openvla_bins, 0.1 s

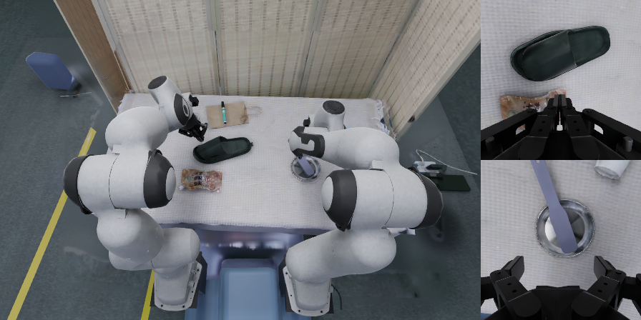R 293 -17 1208, 0 46 89, 100 -7 4, 85. L -165 -93 1201, 31 48 82, 95 -11 -30, 1. Camera 1212, -1 -48 -88

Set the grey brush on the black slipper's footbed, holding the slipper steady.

129 134 146 128 121 115 255 131 128 143 121 122 112 0
